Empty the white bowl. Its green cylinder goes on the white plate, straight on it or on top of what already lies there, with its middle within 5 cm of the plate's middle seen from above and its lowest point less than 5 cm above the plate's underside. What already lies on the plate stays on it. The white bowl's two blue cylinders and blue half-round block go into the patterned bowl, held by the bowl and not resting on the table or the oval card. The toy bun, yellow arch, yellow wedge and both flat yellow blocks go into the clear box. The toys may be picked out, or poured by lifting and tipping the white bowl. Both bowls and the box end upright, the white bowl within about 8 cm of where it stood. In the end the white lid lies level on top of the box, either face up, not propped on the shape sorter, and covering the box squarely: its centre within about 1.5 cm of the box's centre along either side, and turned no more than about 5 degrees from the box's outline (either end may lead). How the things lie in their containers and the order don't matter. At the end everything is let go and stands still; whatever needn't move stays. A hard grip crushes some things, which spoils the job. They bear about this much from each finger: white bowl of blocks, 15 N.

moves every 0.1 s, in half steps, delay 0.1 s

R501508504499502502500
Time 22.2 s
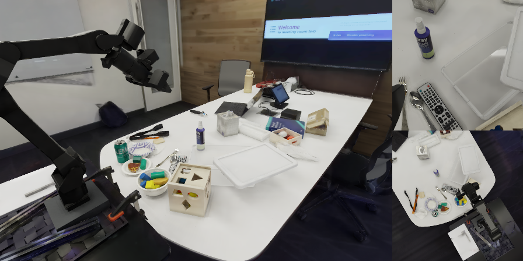C526 R468546425552565556573500432087

R504532514499504510500
R507568527496510520500
R506600537495516530500
R498626543492522535500
R492650539489526538500
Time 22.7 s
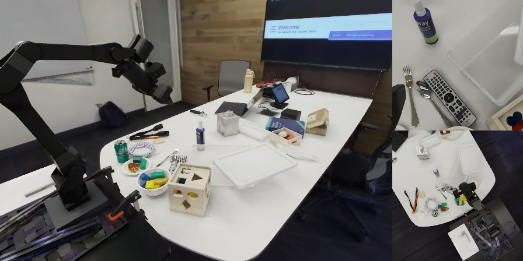C526 R469561431545574550567509426086

R480666532484530539500
R469672520482534539500
R457670506481534534500
R453662490479534529500
R450648479478534525500
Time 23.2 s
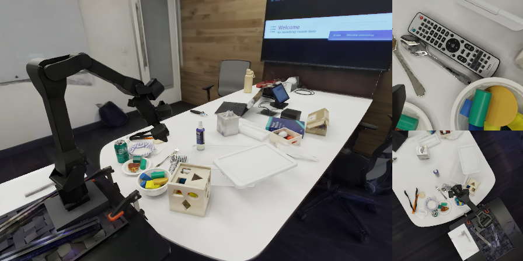C526 R461603436529592527540514409086

R450626471478530518500
R457602468481524513500
R467576471485518508500
R480544482493512504500
R492516493498506501500
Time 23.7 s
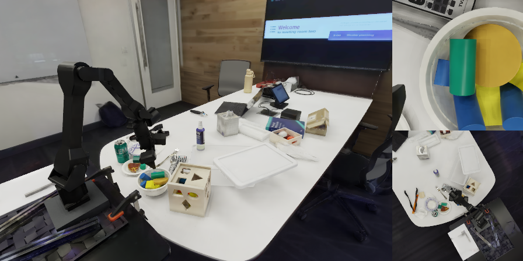C526 R450629429520598506518503402086

hold
hold
hold
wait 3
R494508500503500497460
R485518500506500495460
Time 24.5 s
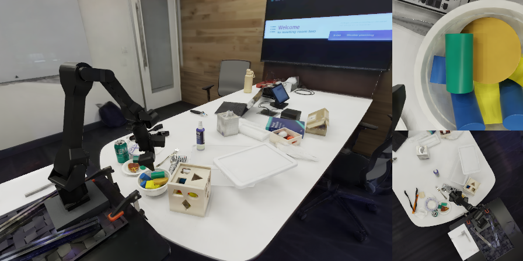C526 R449631428520598506517502401079

R488518498506500495467
R487516500507500496488
R484520499507500496508
R485516500505500497500
R487516500506500495500
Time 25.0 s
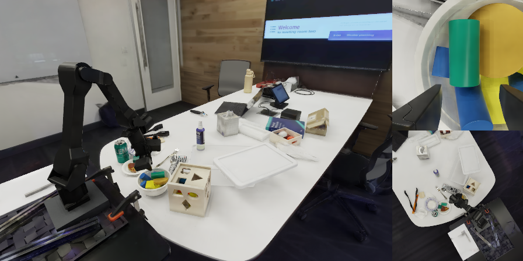C526 R446635428524596511517507402038

R485520502507500496500
R485518500507498496500
R497518503
R505520504
R507524504
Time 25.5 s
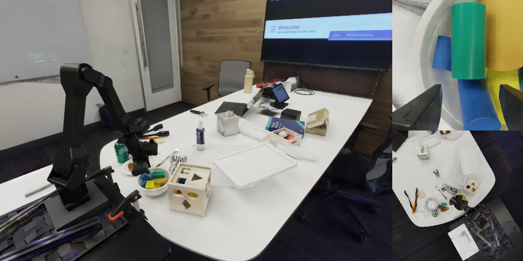C526 R444639428526595516518511402038

R508524507
R507526506
R508526507
R505516504
R503514503
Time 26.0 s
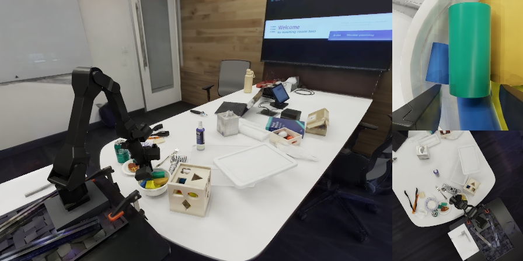C526 R446646429527595516518511402038

R503516503
R503512503
R503506503
R501502502500500500484
R500502500500500500484
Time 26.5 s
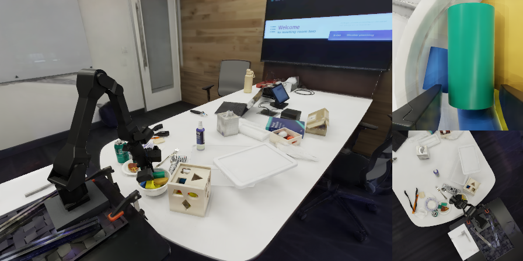C526 R446648430527595516518511402033

R502500501500500500494
hold
hold
hold
R499488502500500500506
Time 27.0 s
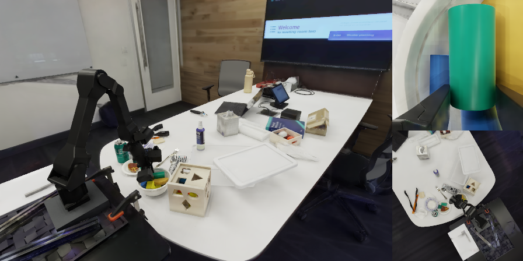C526 R446648430527595515518511402027

R499478502
R500458500
R500444500
R500430500
R500420500
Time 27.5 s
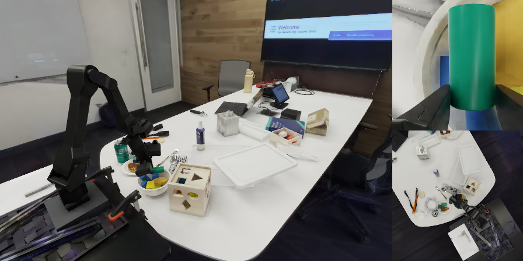C526 R446639430526595515518511402027

R498450499
R501484498
hold
hold
hold
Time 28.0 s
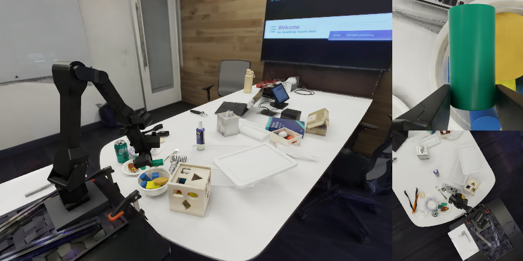C526 R446631430527595515518511402027

hold
R497502503500496500500
R485506516498482499500
R467510532496462499500
R453514544494446498500
R441518551495434496500
R431520555495426494500
R424522552493422494500
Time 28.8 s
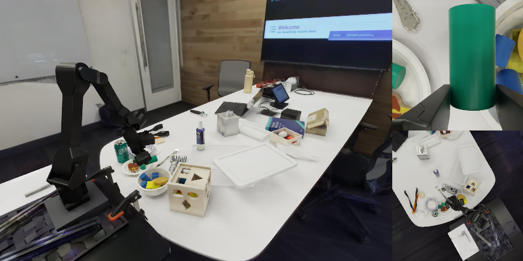C526 R436635439520596521556507417027

R421522549493424494500
R423522542495430494500
R431518534500438494500
R447514524499452496500
R469510514499472498500
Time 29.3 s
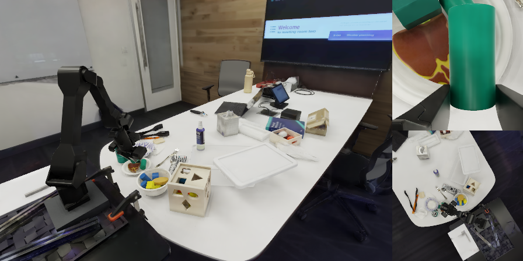C526 R418640449510596527593501464027

R488504507501490498500
hold
hold
hold
hold
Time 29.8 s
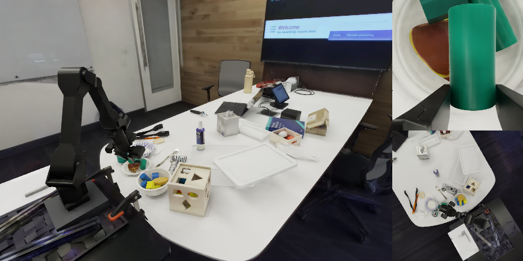C526 R415641450509596528596500471027

R498510501
R495520503500498500500
R494524505
R496524505
R496524507500498500500
R496524507
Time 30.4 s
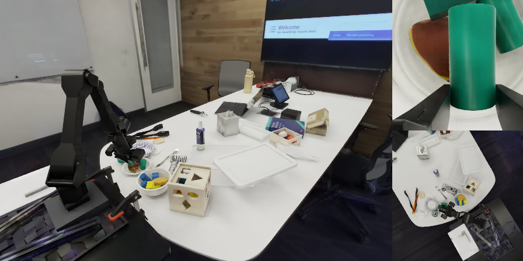C526 R414646451508596528596500472027

R496522507500496500500
R496524505
R497520503
R499518502
R499508502502500501514
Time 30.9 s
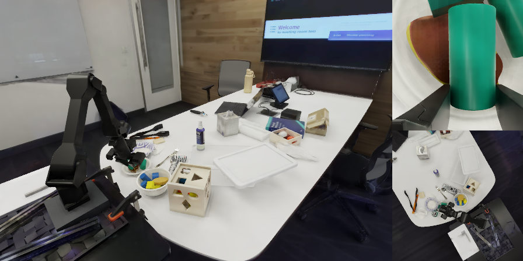C526 R413651452508596528597499474027

R500502500502500501512
R500500500500500500507
hold
hold
hold
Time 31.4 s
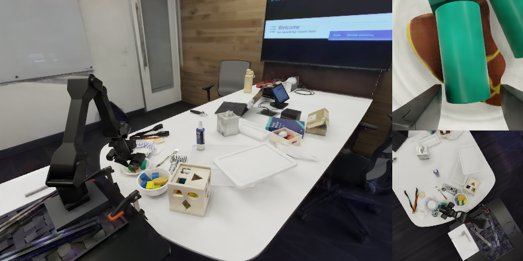C526 R413652452508596528597500474038

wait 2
R501480498
R498462491
R500444494
R499436496
R501430498
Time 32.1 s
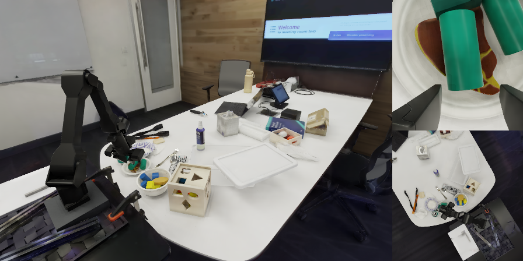C526 R413644451508596528597500474038

R499428502
R500458500
R499486502
hold
hold
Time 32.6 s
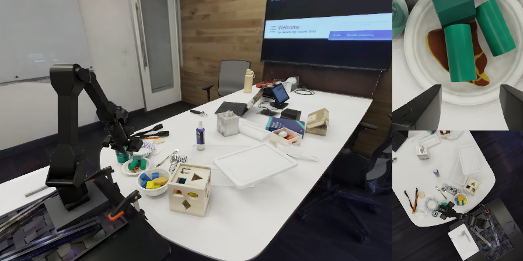C526 R413633451508596528597500474038

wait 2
R505500497499504502500
R514500489501514504500
R527500479503530511500
R539502466504544516500
R548502458504554520500
R552502451506562523500
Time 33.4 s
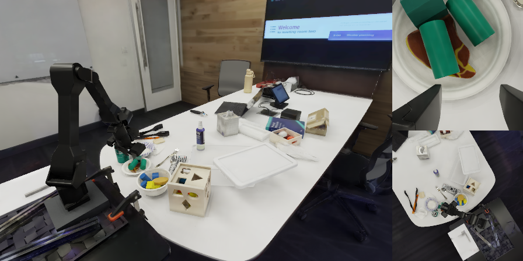C526 R419633447507596528588508452038

R552504445505568525500
R549502442507572527500
R546502438507574527500
R539502439509572526500
R532502443508566523500
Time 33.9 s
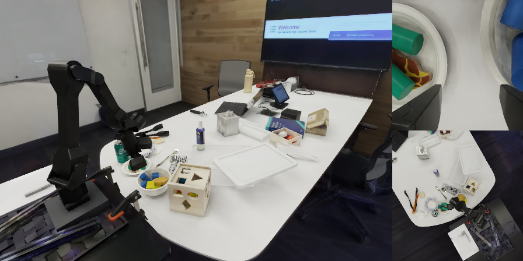C526 R432633433505595530541526412038

R524502449506558521500
R519500458507548519500
R512502466506536514500
R506502479502522509500
R500500492501510504500
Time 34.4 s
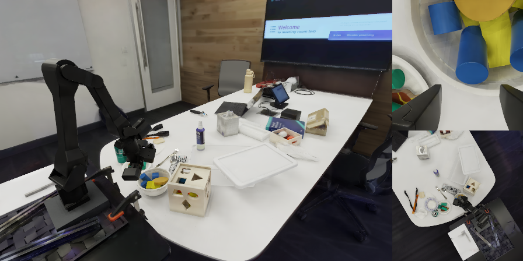C526 R437634422504594534496534406038

hold
hold
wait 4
R501510504496498501500
R502518509494496500500
R503522509491496502500
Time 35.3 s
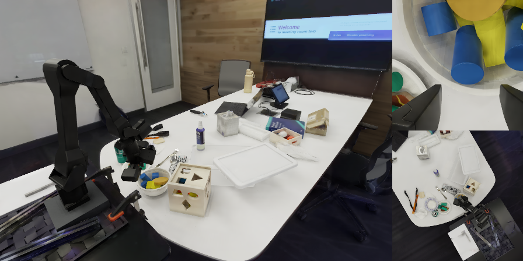C526 R436635422503595532494533406038

R504522507491496502500
R505522512491496502500
R503522509491496502500
R502524509
R502528509
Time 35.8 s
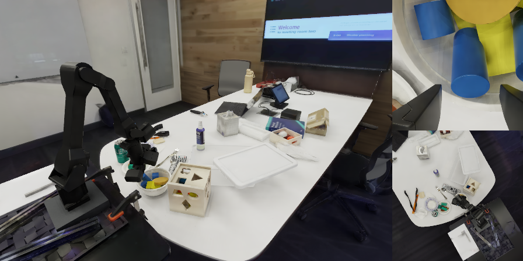C526 R437640424500597526497526403038

R500518506
R502512507
R502514507
R501514504
R501508502
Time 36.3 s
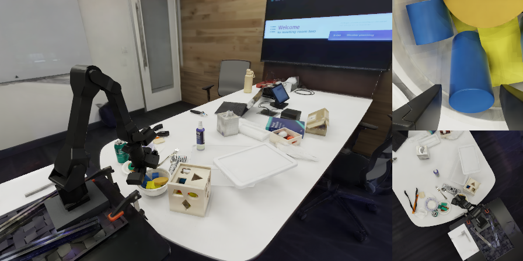C526 R437645425500597525497525403038

R502502501500502500484
R500500500500502500484
R499500502500500500495
hold
hold
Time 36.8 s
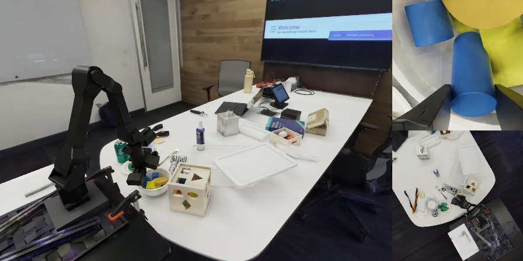C526 R437646425500597525496525403026

hold
R502488501500500500507
R500478500
R502458501
R502444501
R500430500
R498422501
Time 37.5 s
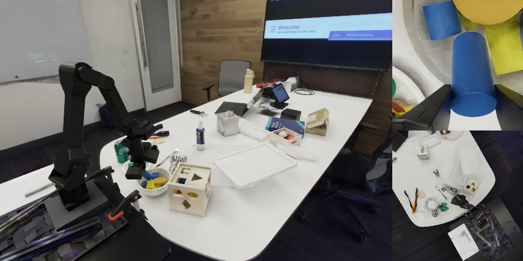C526 R437637426500597525496525403026

R499418502
R500418500
R500452500
R500484500
hold
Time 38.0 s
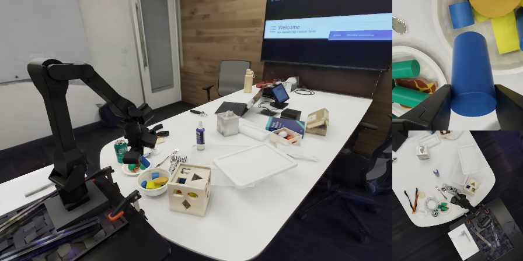C526 R437620426500597525496525403026

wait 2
R501500511502496499500
R502502542506486495500
R503504587514472489500
R500506627519458485500
R490514653524450482500
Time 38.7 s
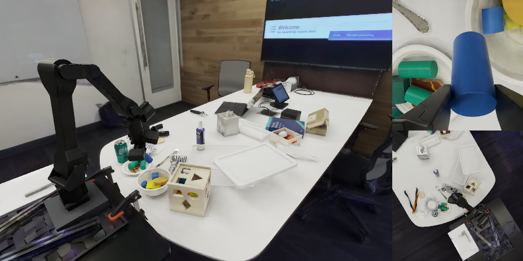C526 R438621437501595531510530405026

R476520670527444479500
R459528671530442478500
R445532663530444478500
R436536646527448479500
R435536620524456482500
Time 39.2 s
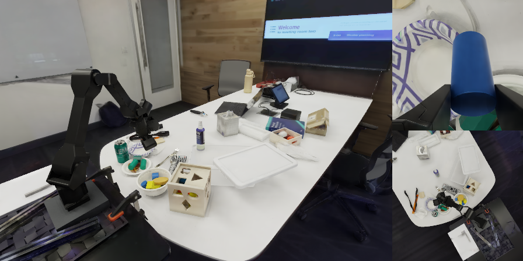C526 R429629478497585552558544431026

R445528588519466485500
R464518552511480491500
R487506521506492495500
R496500505
R500500500
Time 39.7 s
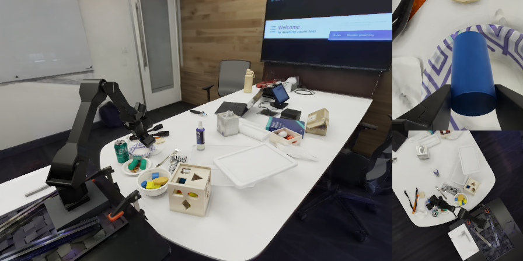C526 R419634493492579560574545450026

hold
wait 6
R498510499
R498520501
R498528499
R498528501
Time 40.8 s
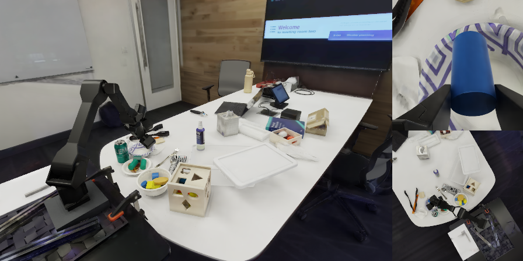C526 R419637493492579561574545451026

R496526501
R496528501
R498526501
R498526501
R498522501
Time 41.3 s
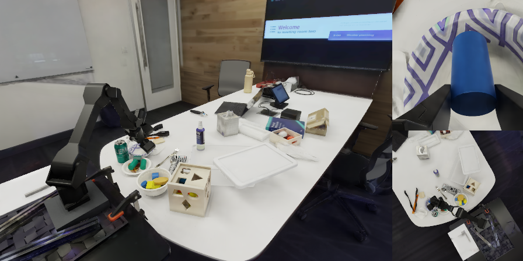C526 R418643493492579561574545451026

R500518500
R500510500500500500514
R502504501500500500513
R501500502500500500508
hold
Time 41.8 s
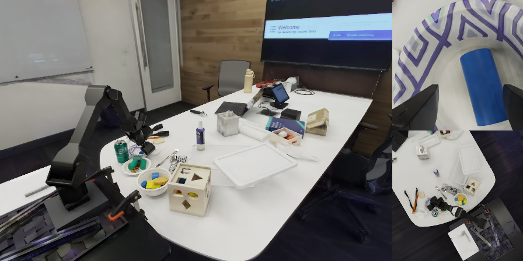C526 R418646493492579561574545451039

hold
hold
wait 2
R500482492
R500464485
R502432488
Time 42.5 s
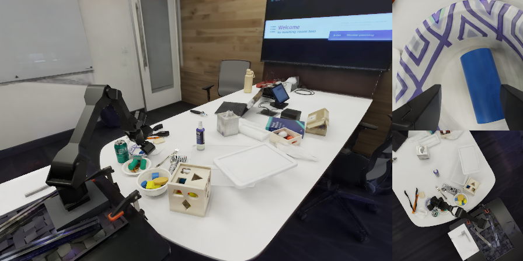C526 R418644493492579560574545451039

R501410496
R500440500
R502480501
R502502499
hold
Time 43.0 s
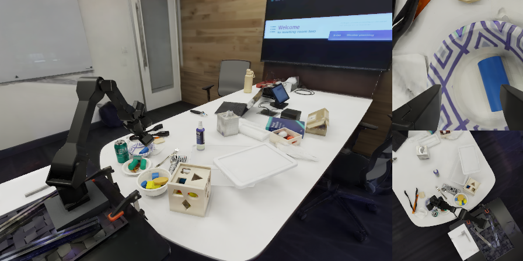C526 R418632492492579561574545450039

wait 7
R507504490496502501500
R522512467487508502500
R545522434474518503500
R564530398462526501500
R572530369451530502500
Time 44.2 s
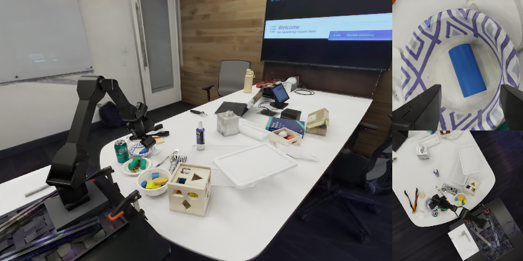C526 R424634483496586551570539440039

R569524345444534504500
R560514328442534506500
R546504318442534506500
R532492324444532506500
R518482341448528507500
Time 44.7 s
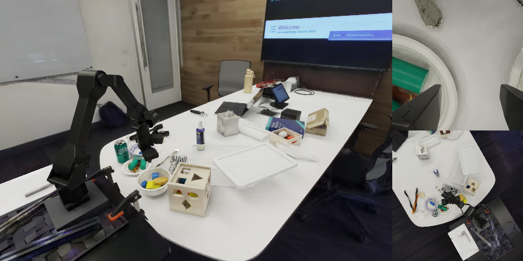C526 R439637443500600506547505412039

R508478362456522508500
R502480396467516507500
R499484439480510503500
R499492475491504502500
R501498496
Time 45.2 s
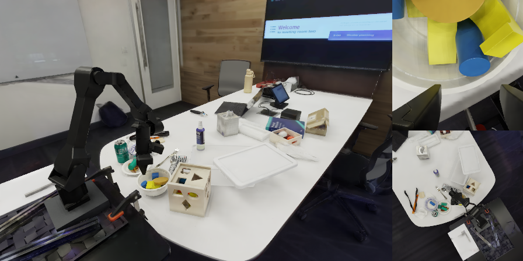C526 R441633417494597477534480408039

hold
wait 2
R499510496498494508500
R500522492493486517500
R501526490491482522500
R501526490491482522500
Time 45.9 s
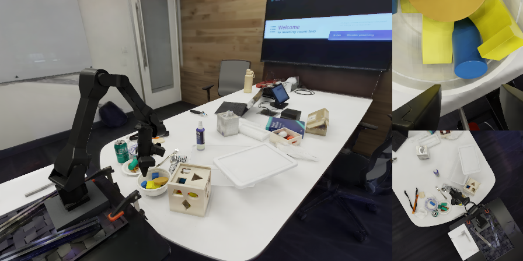C526 R441635416489596473540480411039

R501526490491482522500
R501526490491482522500
R498526491496490513500
R496528493
R494524492
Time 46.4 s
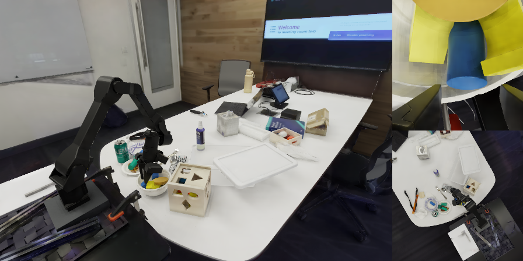C526 R441642413478591466554482418039

R494520492
R496512493
R499506498
R499502498500500500484
R498502499500500500484
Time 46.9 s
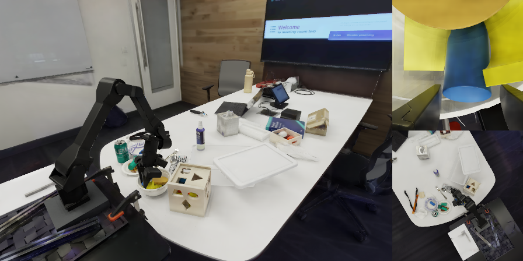C526 R440646412478591466554483418034

R500502500500500500494
hold
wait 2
R496490499500500500506
R494478498
R486460498
